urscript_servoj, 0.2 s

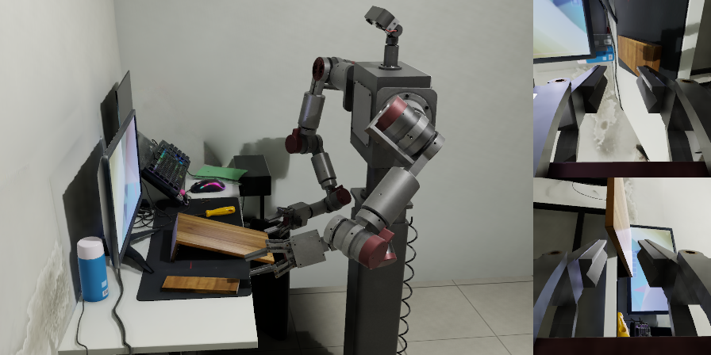R joints -79 89 -12 -48 -98 79 47, 312 -82 -4, 74 66 9, -12 0 99, 34. L joints 49 57 40 -113 40 117 -40, 404 327 71, 96 -3 -26, -26 7 -96, 34. Camera 520 1773 856, -10 -93 -34, -99 11 0
servoj([-1.3776, 1.5521, -0.2015, -0.8361, -1.7149, 1.3766, 0.8236]) # right
rq_move(150) # right
servoj([0.8629, 1.0030, 0.6931, -1.9709, 0.7046, 2.0419, -0.6994]) # left
rq_move(151) # left

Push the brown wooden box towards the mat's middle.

rq_move(148) # right
servoj([0.8866, 0.9986, 0.6832, -1.9569, 0.7443, 2.0415, -0.6864]) # left
rq_move(148) # left
